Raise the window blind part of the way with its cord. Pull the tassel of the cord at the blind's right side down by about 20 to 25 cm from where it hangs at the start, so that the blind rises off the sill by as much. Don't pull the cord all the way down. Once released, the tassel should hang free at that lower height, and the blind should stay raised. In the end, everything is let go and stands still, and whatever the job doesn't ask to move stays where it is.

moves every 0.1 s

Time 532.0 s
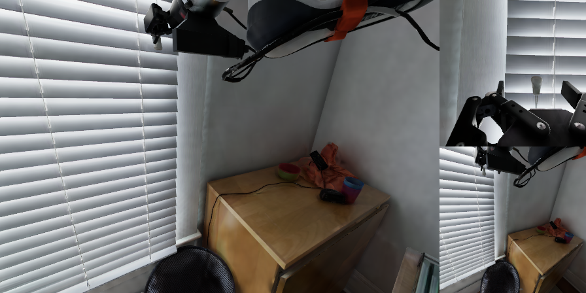C520 R463487388452536580415503447089e611464321

R476490514505499506500
R479491512504499506500
R482491511503499505500
R484491510503499504500
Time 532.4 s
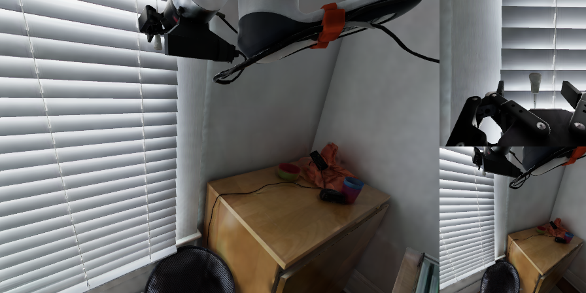C520 R458486391450532581415502447089e608466324

R486492510503499504500
R486492509504499504500
R486492509504499504500
R488493507503499503500
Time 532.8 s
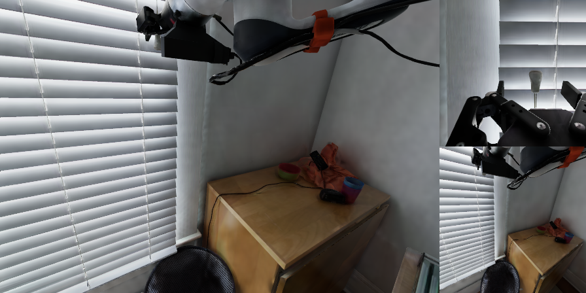C520 R456485393449528581415501447089e607467326

R490494505502499503500
R492494503
R493494502
R494494502
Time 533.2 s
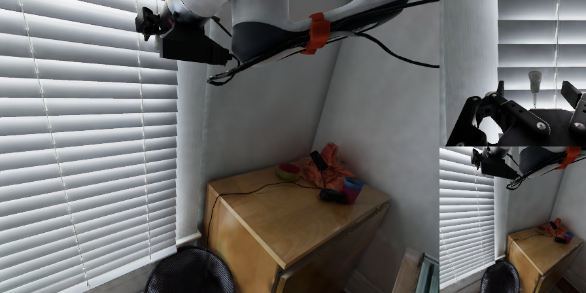C520 R456485394449527581415501447089e606467327

R494494502
R494495502
R496497501
R497499501
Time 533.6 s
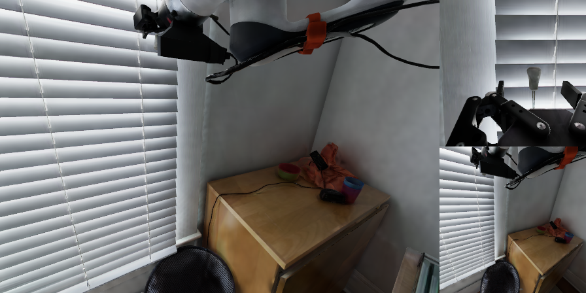C520 R454484394448526581416500446089e605468327

hold
hold
hold
hold
hold
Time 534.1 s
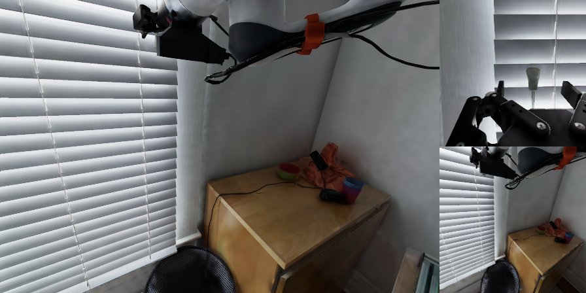C520 R454484394448526581416500446089e605468327

R496501504500500499460
R491503509500500499460
R490504511500500499460
R490505511500500499460
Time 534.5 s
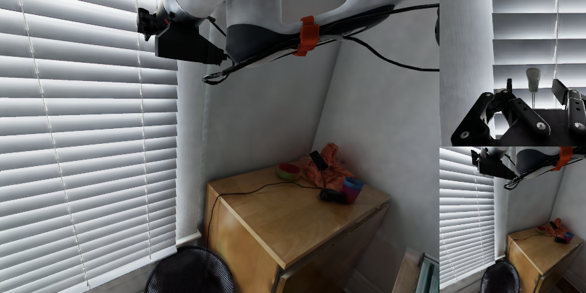C520 R452484396448526581416499446061e603469329

R492503507500500499460
R495501504500500499460
R497499501501500499460
R499498501501500498463
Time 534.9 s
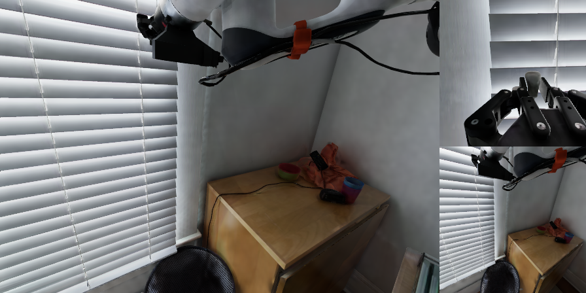C520 R451485397447526581416499446024e602470330

R500499501501500498473
R500499501501500498480
R501499501501500498480
R501499500501500498480
R508522490495500495490
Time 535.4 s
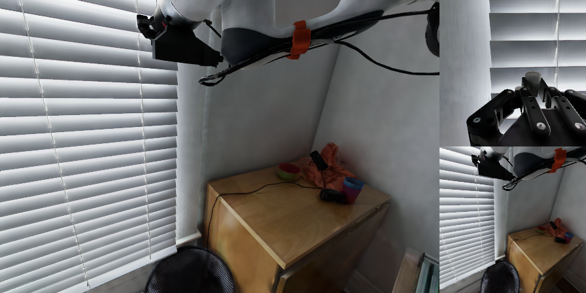C520 R451485398447526581416500446021e602470330

R514544479490500492490
R517562476490501493490
R518580476491501494490
R518598480492501494490
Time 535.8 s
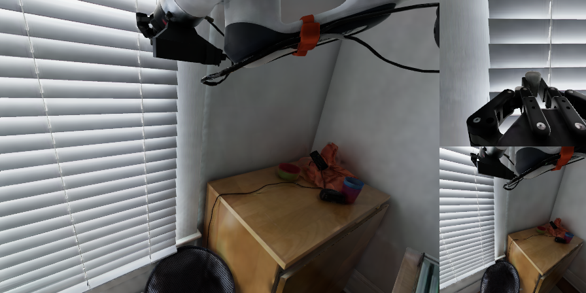C520 R452486393447527580417500445021e603469328

R517615485492501494490
R516625489491502494490
R515630491491501494490
R514631492490501494490
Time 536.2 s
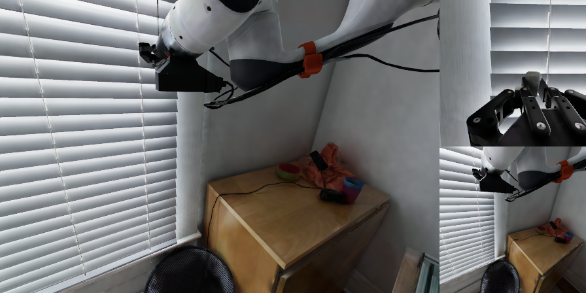C520 R453499391447526581416501445021e604468327

R512632493490501495490
R511634493490501495490
R510635493489502494490
R510636493489502494490
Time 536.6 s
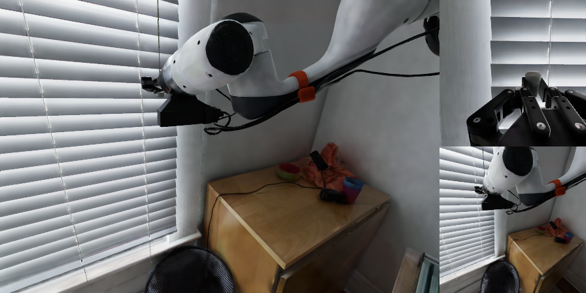C520 R453519392447525581417501445021e600471330

R510637494489502494490
R511638496489502494490
R511639496488502494490
R513621495488502494490
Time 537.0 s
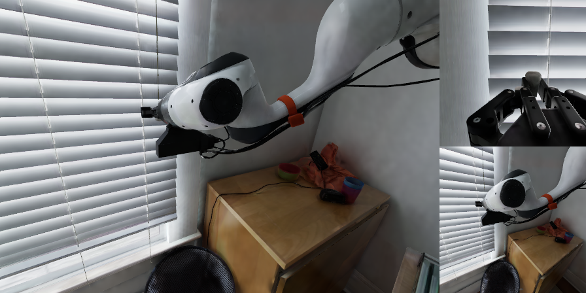C520 R452536393447524581417501445021e595475333

R515604493488502493490
R514571494491502495490
R513544497493502497490
R511528500496501499490
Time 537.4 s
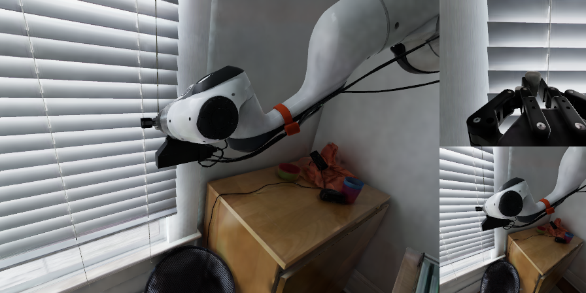C520 R451541393447525581417501445021e593477335

R508513504498501501490
R508513503
R508514502
R507514501
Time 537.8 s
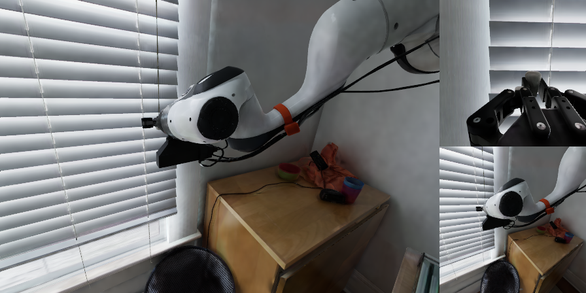C520 R452541394447525581416502445021e593477335

R507514500
R507514500
R507514500
R507514499
R507514498
R507514498497501500490
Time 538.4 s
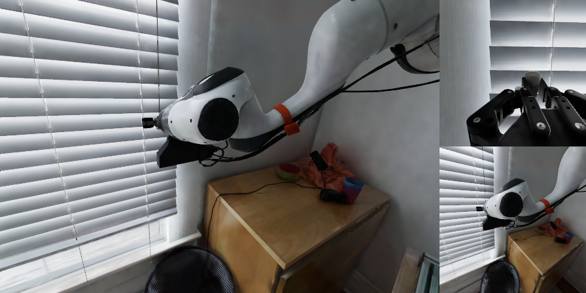C520 R452541395447524581416502445021e593477335

R507514498497501500490
R507507498497501500540
R507500497497501500540
R510498493497501500540
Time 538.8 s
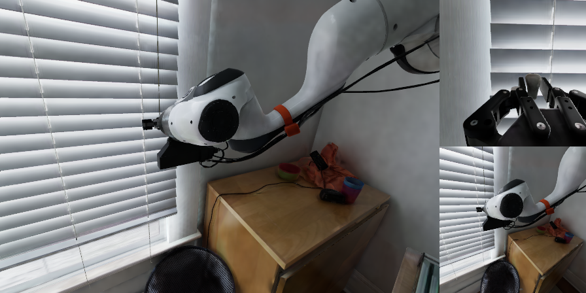C520 R452542395447525581416502445031e593477335

R512493489498501501540
R521486474498501501540
R531480459498501501540
R540474448499501501531
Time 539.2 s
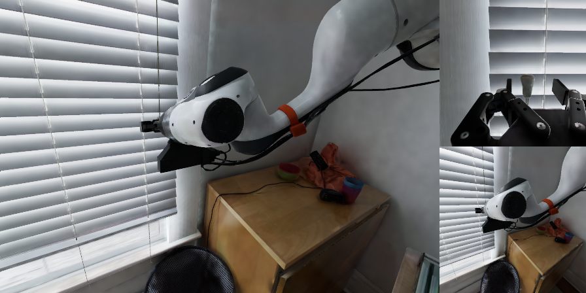C520 R454542388447527580417501444071e595475332

R547470444500502501522
R542474460501503501513
R535481478502503501500
R526487493502503501500
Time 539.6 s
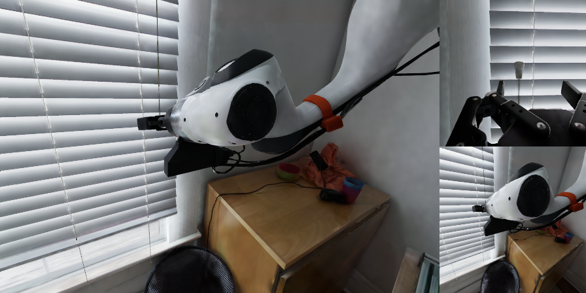C520 R460537376446527579418501443089e602469325

R520493500501504501500
R515494502500504501500
R513493503500503501500
R511492501
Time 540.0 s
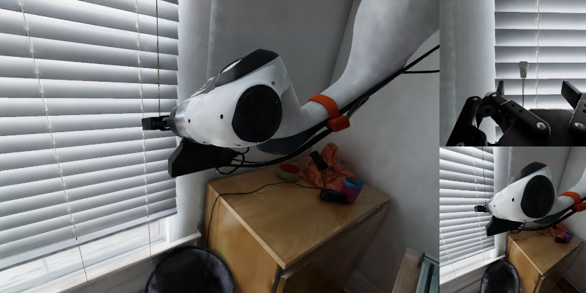C520 R463536376447527581416501445089e604467323

R508493500
R505496498
R502499498
hold
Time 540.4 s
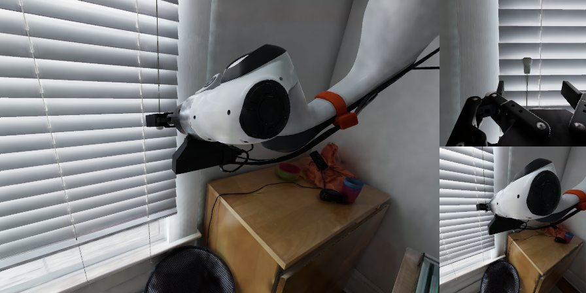C520 R466535376448526581416500446089e606466322

R498502500
R498502501
R498501501
R497501501
R497501500
R497501500
R497501500
R497501500
R497501500
R497501500
R497501500
R498500501
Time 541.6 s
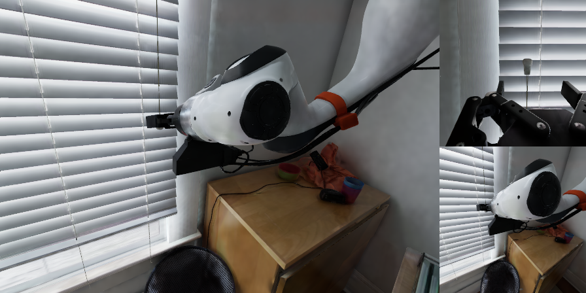C520 R466535376448526581416500446089e606466322

R498500501
R498499501
hold
hold
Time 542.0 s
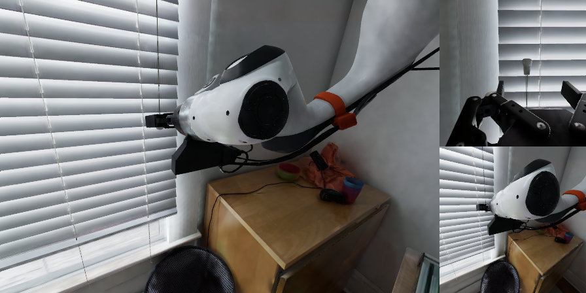C520 R465535376448526581416500446089e605467322

done
